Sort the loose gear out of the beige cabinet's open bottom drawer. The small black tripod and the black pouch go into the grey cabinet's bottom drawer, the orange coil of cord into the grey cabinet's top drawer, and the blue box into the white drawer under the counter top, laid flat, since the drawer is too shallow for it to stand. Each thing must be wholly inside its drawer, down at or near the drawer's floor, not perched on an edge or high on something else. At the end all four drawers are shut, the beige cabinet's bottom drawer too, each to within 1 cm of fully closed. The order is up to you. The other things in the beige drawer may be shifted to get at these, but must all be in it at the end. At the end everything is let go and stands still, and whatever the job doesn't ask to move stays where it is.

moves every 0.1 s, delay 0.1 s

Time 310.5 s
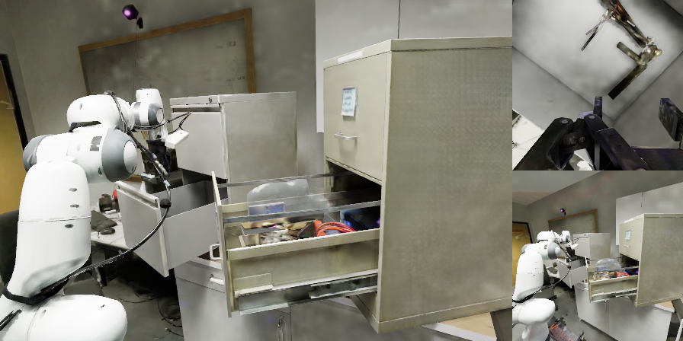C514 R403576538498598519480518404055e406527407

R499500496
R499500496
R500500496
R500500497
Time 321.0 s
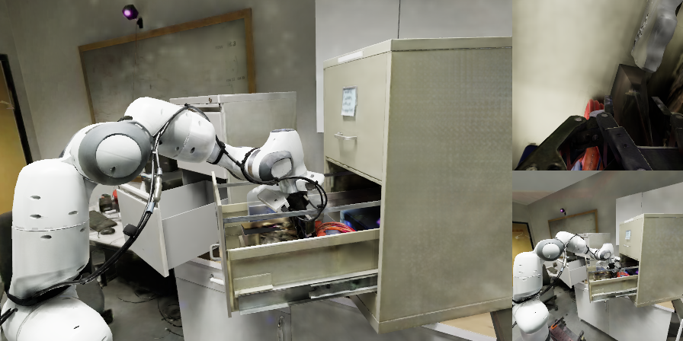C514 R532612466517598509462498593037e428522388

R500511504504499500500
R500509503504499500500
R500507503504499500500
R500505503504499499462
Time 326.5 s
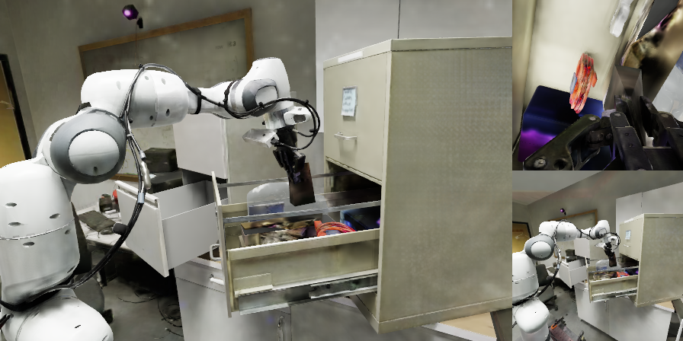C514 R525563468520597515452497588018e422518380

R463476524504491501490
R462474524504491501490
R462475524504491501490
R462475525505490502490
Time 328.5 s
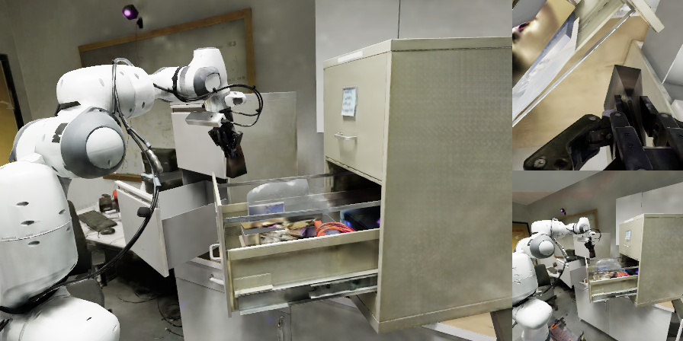C514 R474550506511595528417493556018e414518384

R464525528502486500490
R464525528502487500490
R465525528502487500490
R465525529502487500490
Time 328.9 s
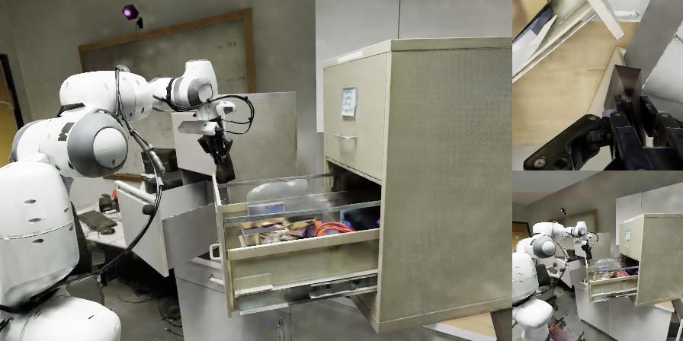C514 R463557514508596528411494545018e413519387

R465525529502487500490
R465524529502487500490
R465524528502487500490
R465524529502487500490
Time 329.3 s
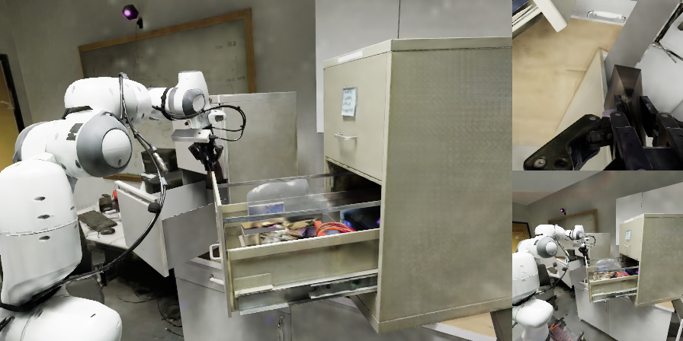C514 R452564522505596527406495535018e413520391

R466524528502487500490
R466524529502487500490
R466524529502487499490
R467523530502487499490
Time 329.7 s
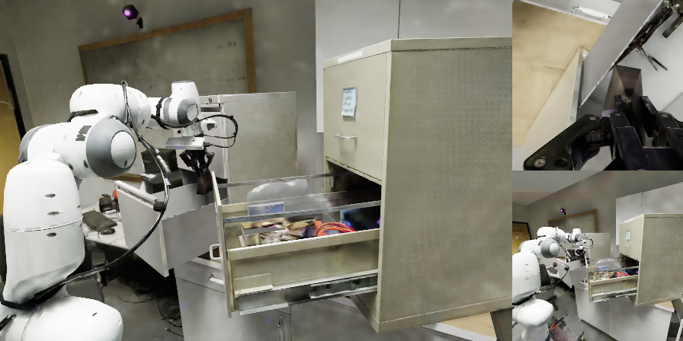C514 R442572529502596527403496523018e412522395

R468524531501487499490
R470524531501488499490
R472524532501488498490
R473526533501488498490
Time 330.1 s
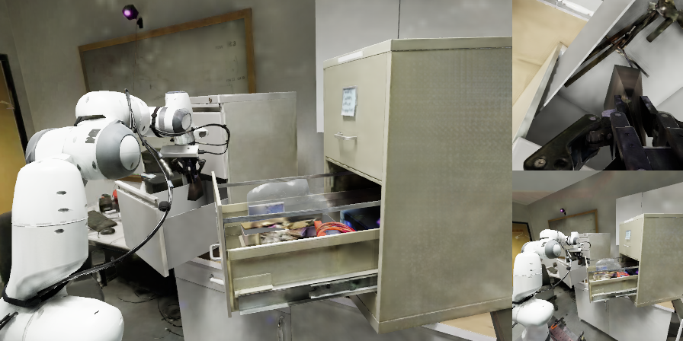C514 R431579536500597526401496512018e412524401

R473527533501488498490
R474527533500489498490
R474528533500489498490
R474528534500489498490
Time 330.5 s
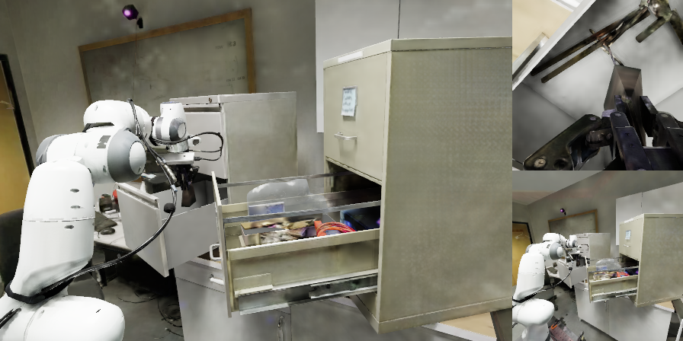C514 R421589544499597523400499500018e411529409

R475529533500489498490
R475530533499489498490
R476531533499490499490
R476531531498490499490
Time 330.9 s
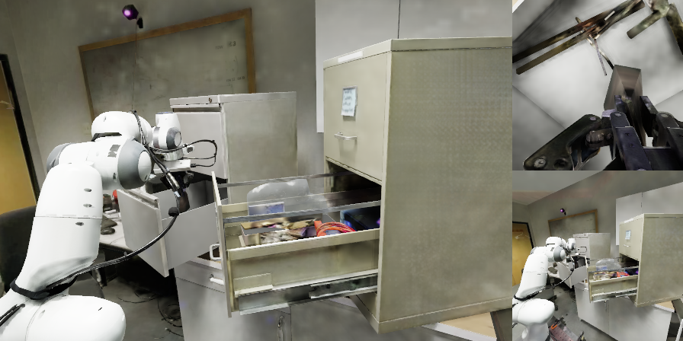C514 R414598551499598521400501492018e410535417

R477532530497490499490
R477532528496490499490
R477532528496491499490
R479534528496492500490
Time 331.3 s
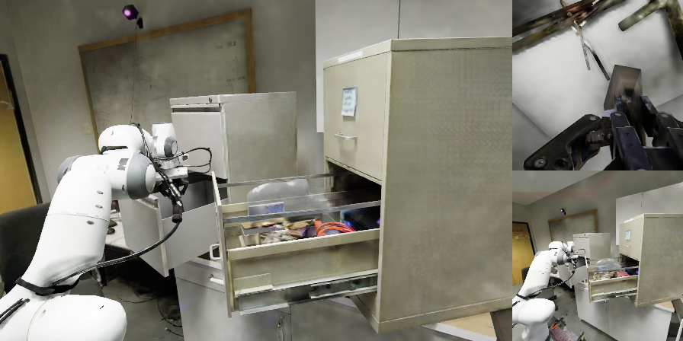C514 R406608558500599517401502483018e408544426

R482535526497492500490
R485534524498493500490
R492523519499495501490
R497519513500497501490
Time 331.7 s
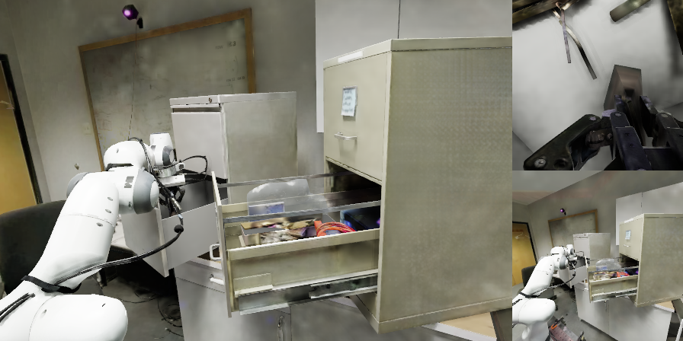C514 R400619563500599512403503477017e405556435

R500515509
R502514506
R502513505
R502512505501498501490
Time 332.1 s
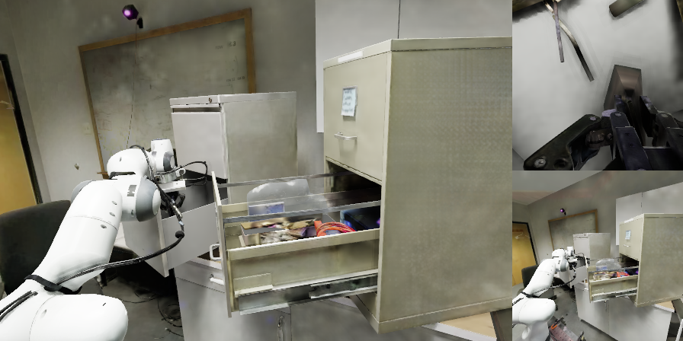C514 R399625565500599511403503476017e405562438

R501511506502498501490
R501510506502498502490
R501507506503498502490
R502507506503498502490
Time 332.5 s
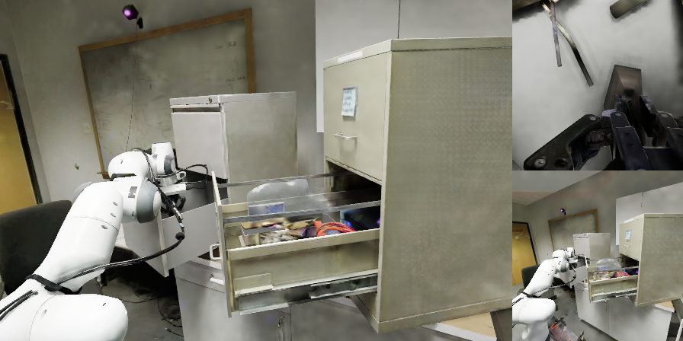C514 R399629565500599510403503476017e405564438

R502507505502498502490
R502507503502498501490
R502506503
R502506503
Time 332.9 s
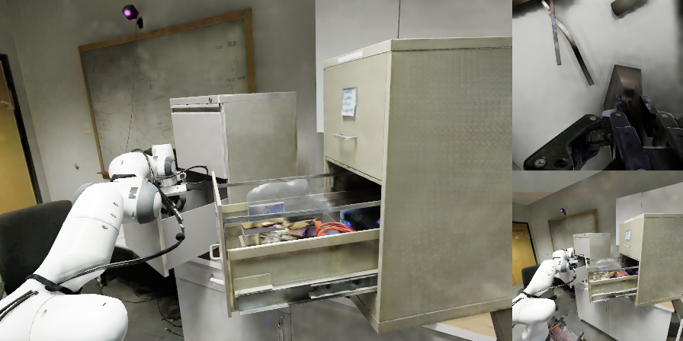C514 R399630566500599511403503476017e405564439

R502506503
R502506502
R502506502
R502506501
R501505499
R500504497
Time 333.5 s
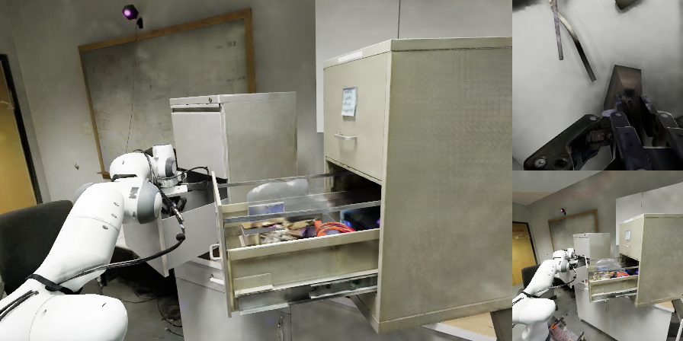C514 R400630567499599513403503474017e405564439

R500503497
R499503496
R499503496499500500525
R499503496499500500525
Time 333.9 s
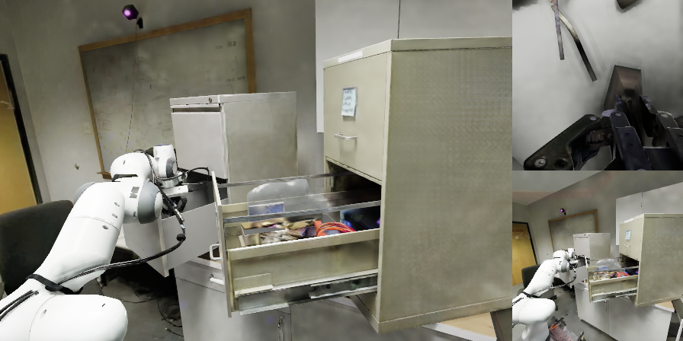C514 R400630567499599513403502474017e406564439

R499503496499500500525
R499500498499500500516
R500496499500500501507
R500494500
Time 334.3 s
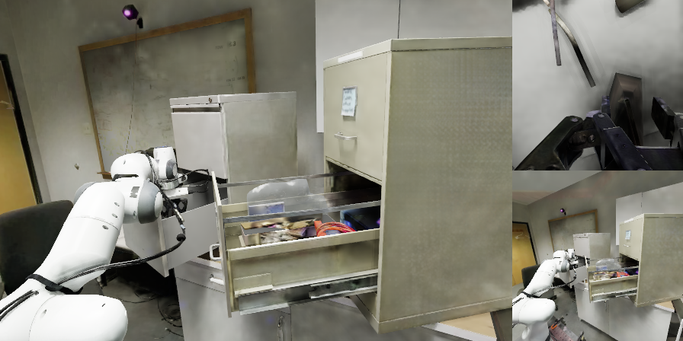C514 R400633567499599512403502474042e406564439

R500494500
R500495499
R499497499
hold
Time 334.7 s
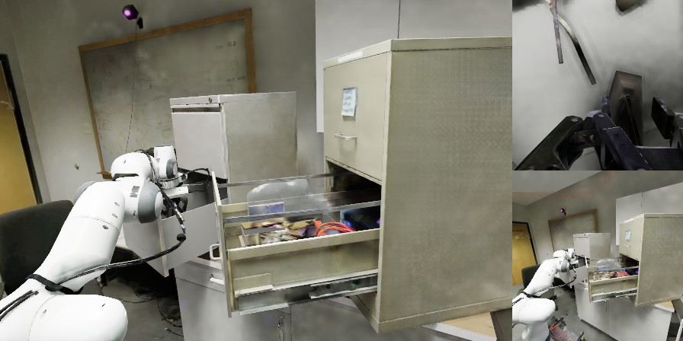C514 R400631567499599513403502474042e406563438

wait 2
R500496498
R500491497
R500476495
R500463492
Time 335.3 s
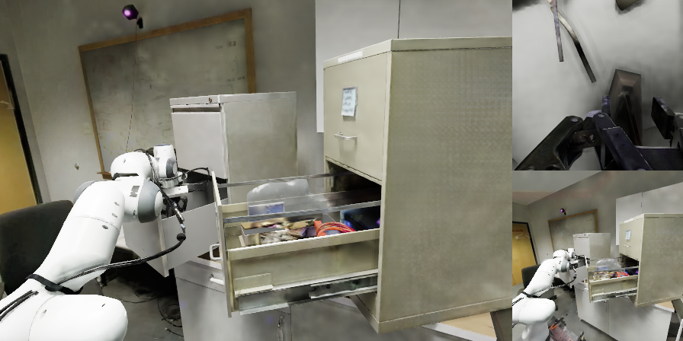C514 R400630567499599513403502474042e406562438

R500449489500502500500
R499441486500504501500
R498437482501507501500
R498436479502509502500
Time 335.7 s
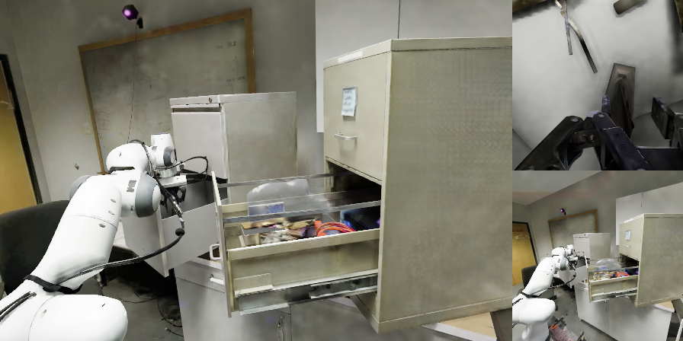C514 R400616564500599514403503475042e406557435

R496436474502512502500
R496437469502514503500
R495436465502516503500
R496436463503516503500
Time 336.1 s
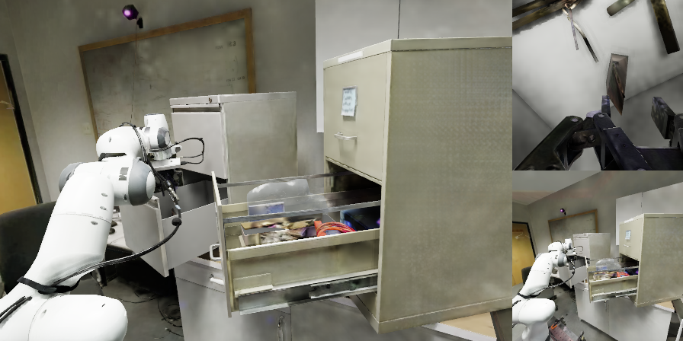C514 R400593559501598519401504485042e405545427

R496436462503517503500
R497437462503517504500
R498450468502514504500
R499464475501512503500
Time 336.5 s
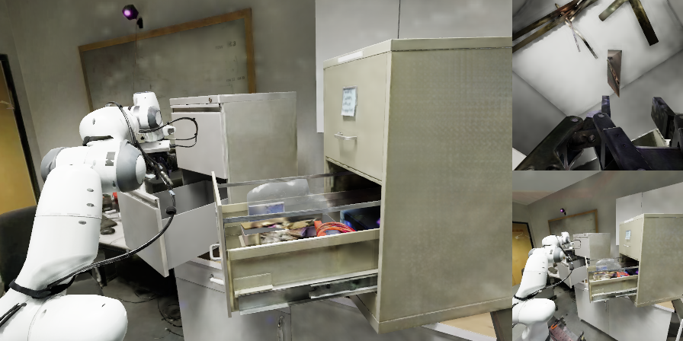C514 R399574551502597524400503497042e405536418

R500483485500508503500
R500497493499506502500
R500504497499505502500
R499505499499504502500
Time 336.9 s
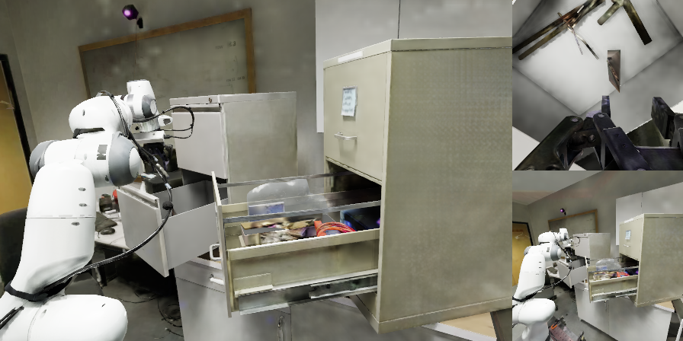C514 R399567546503597525400502502042e404531413

R499503500499504502500
R499501501500504502500
R499500501500503502500
hold
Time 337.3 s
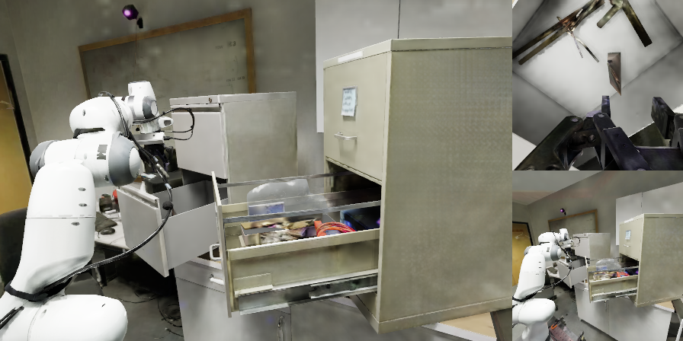C514 R399568545502597524400501505042e404531413

R498499501
R498499501
hold
hold
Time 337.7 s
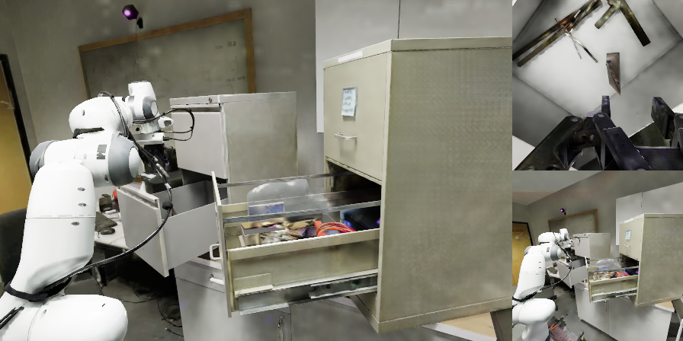C514 R399568545502597524400500506042e404531413

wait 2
R499500496501501500500
R497500492501502499500
R491503478502507498500
R486505466504511497500
R485507457505512496500
